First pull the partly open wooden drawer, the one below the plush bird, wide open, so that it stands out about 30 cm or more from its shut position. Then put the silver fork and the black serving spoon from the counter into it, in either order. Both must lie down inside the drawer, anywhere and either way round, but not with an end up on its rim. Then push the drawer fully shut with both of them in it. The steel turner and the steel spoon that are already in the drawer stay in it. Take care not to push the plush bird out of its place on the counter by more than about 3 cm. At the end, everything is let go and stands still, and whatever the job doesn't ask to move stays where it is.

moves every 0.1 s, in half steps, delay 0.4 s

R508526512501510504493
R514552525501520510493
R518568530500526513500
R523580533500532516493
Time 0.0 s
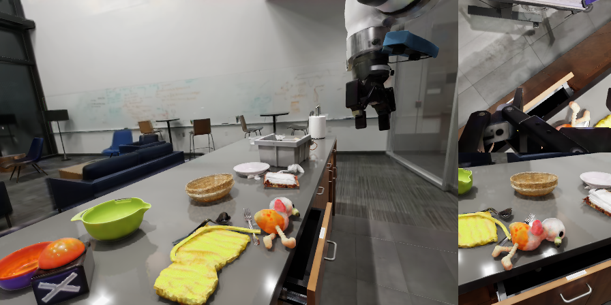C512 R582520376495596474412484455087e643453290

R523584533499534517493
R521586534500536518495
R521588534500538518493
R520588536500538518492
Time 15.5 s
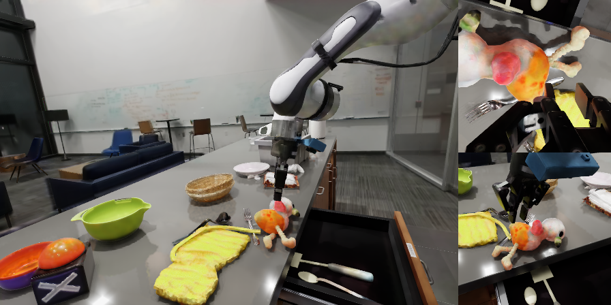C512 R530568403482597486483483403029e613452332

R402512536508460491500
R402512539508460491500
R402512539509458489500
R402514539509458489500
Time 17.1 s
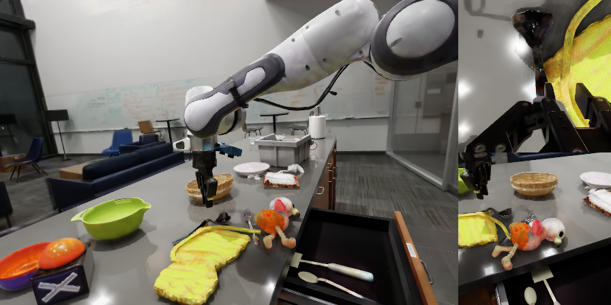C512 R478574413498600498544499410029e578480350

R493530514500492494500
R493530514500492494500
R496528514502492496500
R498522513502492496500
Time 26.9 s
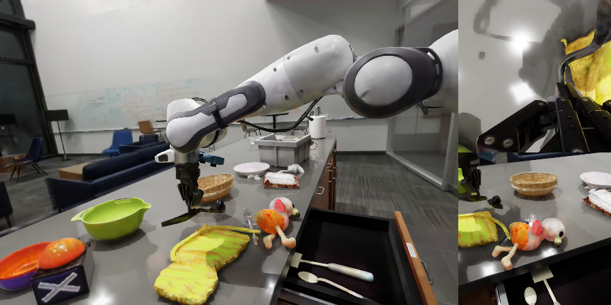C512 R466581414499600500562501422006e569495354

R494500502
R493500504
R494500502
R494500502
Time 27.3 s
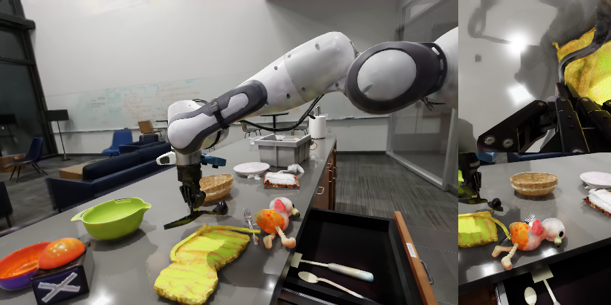C512 R468582413501600499562499421006e570493353

R494500502
R495500504
R495500504
R495500504
R497502503
R497504500
R497504500
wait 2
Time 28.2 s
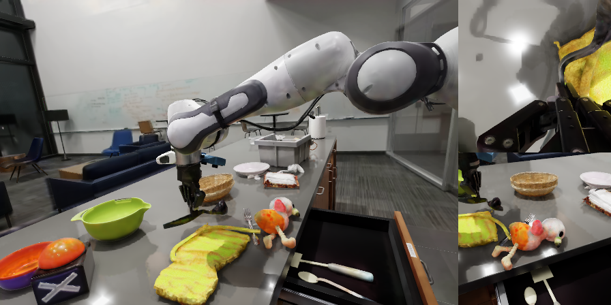C512 R467582413500600500562500421006e569493353

hold
hold
R504498499
R504498499
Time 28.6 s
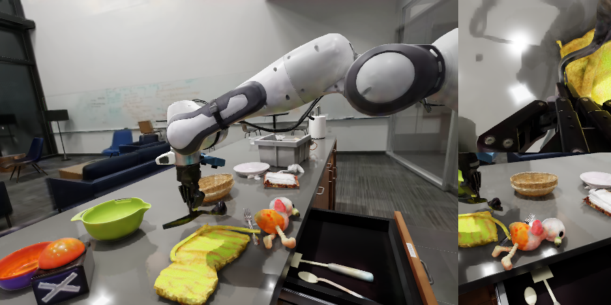C512 R467582413500600500562500422006e569494353

R531486500
R558472503
R569464504
R589452503
R599448499
R607446496
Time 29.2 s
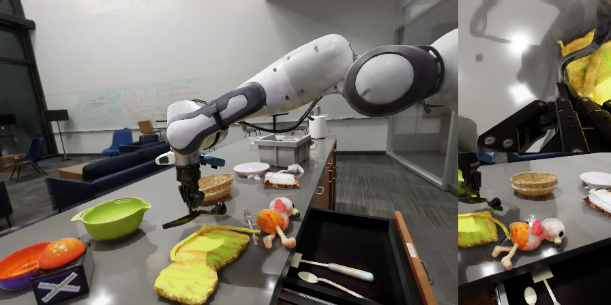C512 R467582414500600500562500421006e570494353

R614452492501498502494
R616456488
R617460487503498503494
R619468485504500505494
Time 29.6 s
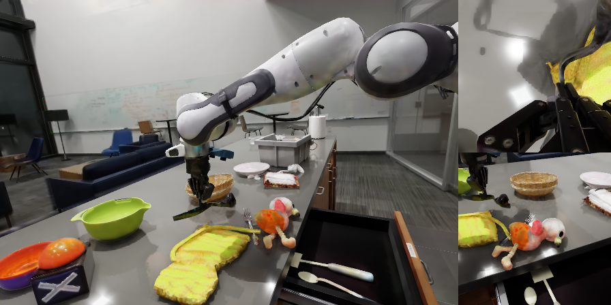C512 R476577417501600500560499420006e575486353

R620474487507504505494
R622478485507504505494
R622484485510506505494
R623488487511508504494
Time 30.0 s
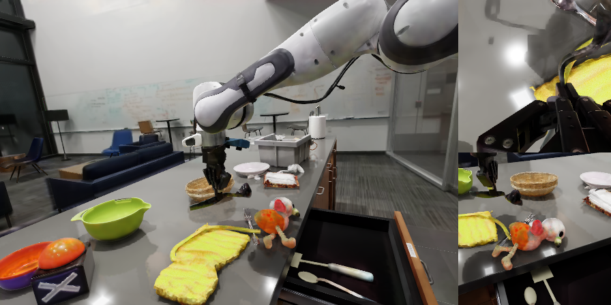C512 R490570419502600501559500419006e583475350

R623490487514510504494
R623492487514512504494
R620494487515514505494
R619496485515516505494
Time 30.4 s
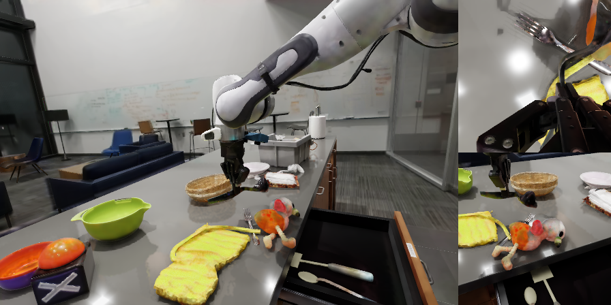C512 R506567420502600505555503416006e594465345

R619496485517516504494
R617496487517516504494
R616494485517516504494
R615494486517516504494
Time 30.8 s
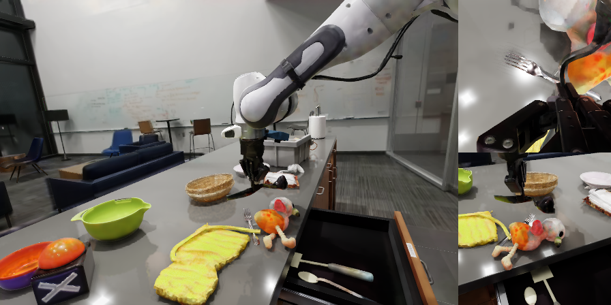C512 R520567422502599510550507414006e601459340

R615494486517514504494
R613494488516514507494
R612496486516514507494
R612496486516516507494
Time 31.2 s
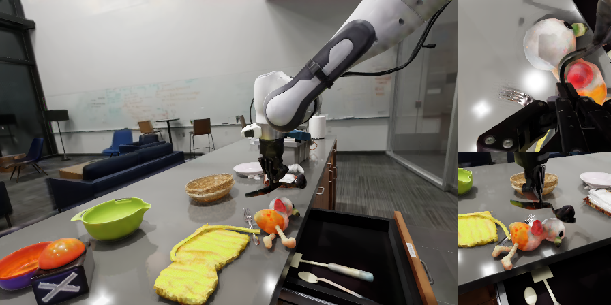C512 R535567423504599516542513410006e609454335

R609496486517516504494
R607500487515514505494
R605506487516514507494
R603510488516514507494
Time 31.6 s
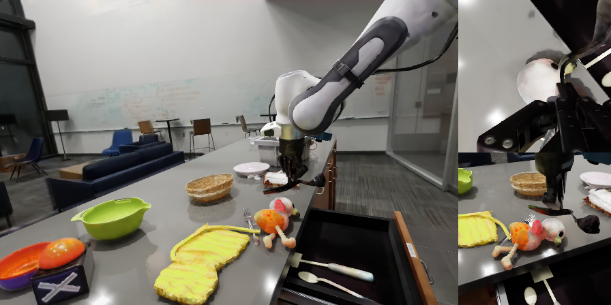C512 R550567425505597523535520408006e617451330

R602520490516514507494
R596528489515512505494
R592534490515512505494
R583544492514510507494
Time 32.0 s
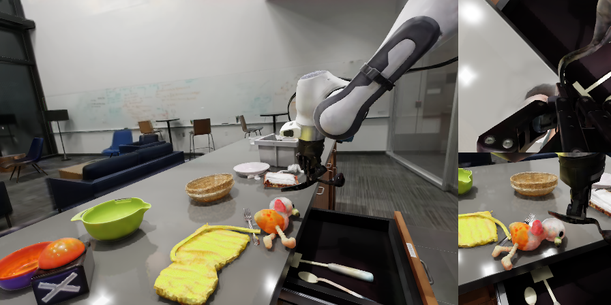C512 R568568427508595530526527407006e624449325

R574554494511510507494
R567560495511508507494
R556574497508508506494
R545586501506506508494
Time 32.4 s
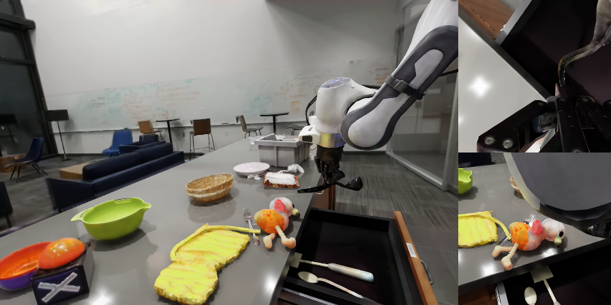C512 R581572429510593535520532407006e627449324

R535592501505504506494
R525600502502502506494
R515602505501502507494
R508602512501502507494
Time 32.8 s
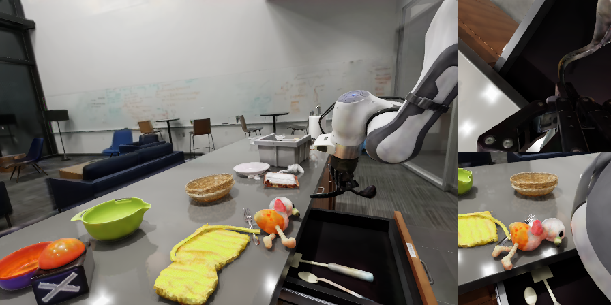C512 R592580431512591540515538409006e627450328

R499604514499500508494
R493606514498500507494
R491602511497498508494
R485580505497498508494
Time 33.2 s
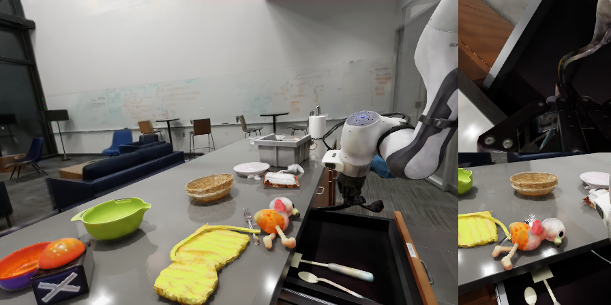C512 R598593432513590542513540409006e623453339

R483570499497498508494
R482558494497498508494
R481552490497498508494
R478544487494498508494
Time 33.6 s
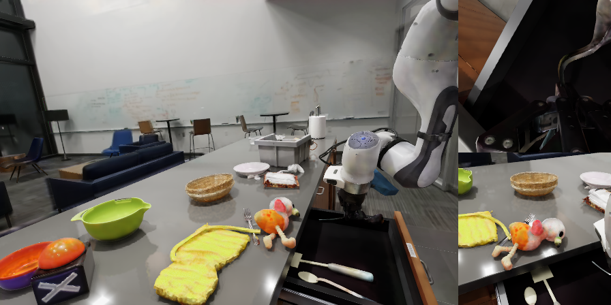C512 R601607435513589543512541410006e618459352

R479538484494498508494
R479532481494498508494
R480528480494498508494
R483522480494498508494
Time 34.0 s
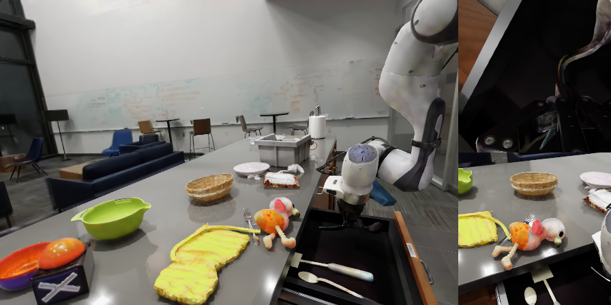C512 R601616436514589543512542410006e614465360

R484520482495498507494
R486520480497498508494
R485516479495500507494
R487514479495500507494
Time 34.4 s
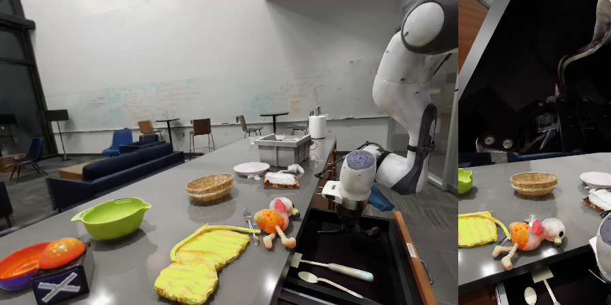C512 R600620437513589543513541410006e613468363

R486512480495500507494
R486510480495500507494
R487508479495500507494
R487508479495498507494
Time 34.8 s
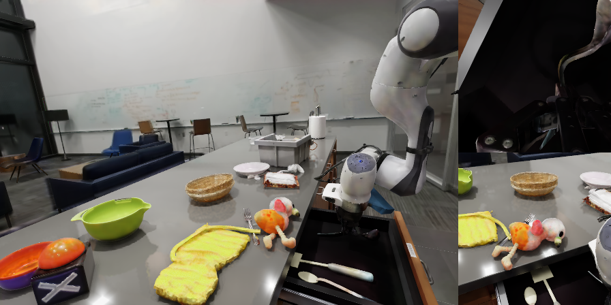C512 R600622437513589543513542410006e613469365

R488506476495498507540
R488506476494498505540
R488506476494500505540
R489504478495500504533
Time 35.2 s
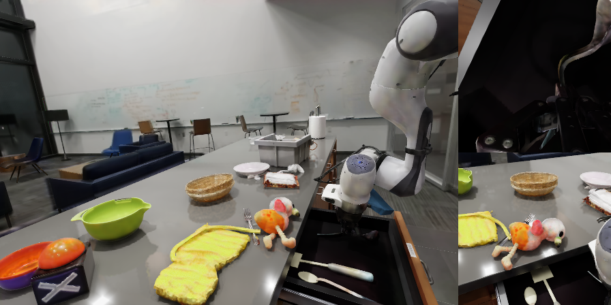C512 R600623437512589543512542410006e613470366

R494502481495500504523
R498500486497500503513
R502498490
R500496494
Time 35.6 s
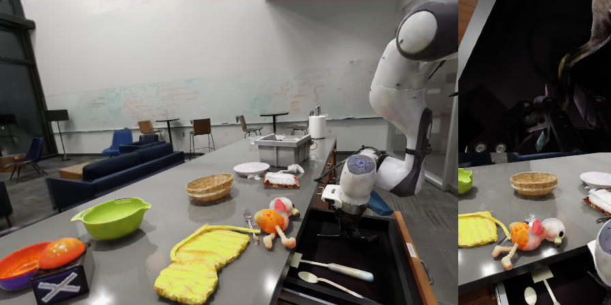C512 R599624436511590542512541410037e613470366

R500496497
R499494498
R500494500
R501494502
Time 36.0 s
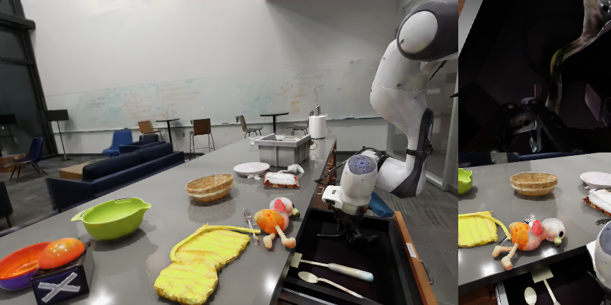C512 R599624434510591541512540409051e614470366

R501494502
R501494502
R500496500
hold
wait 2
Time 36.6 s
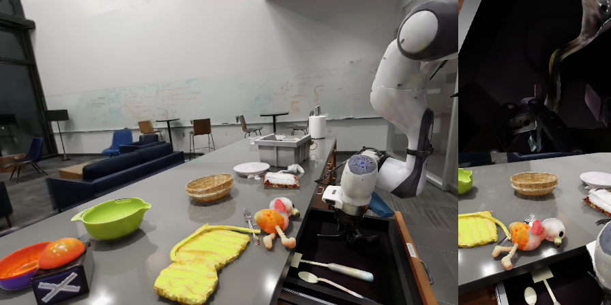C512 R598624434510591541512540409050e614470366

hold
R498460501500502500500
R498422501500504500500
R489392499497514503500
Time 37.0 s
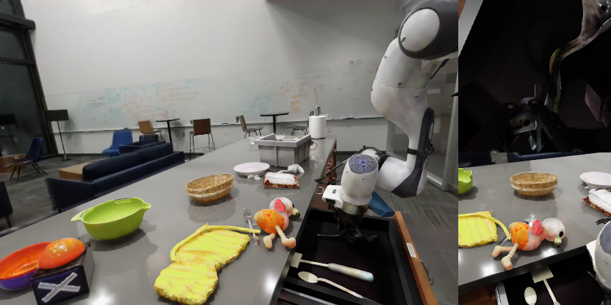C512 R598624434510591541512540409050e614469365

R489398493498514504500
R484390487497518505500
R493418482497516503500
R490406482494524502500
R482392482491534505500
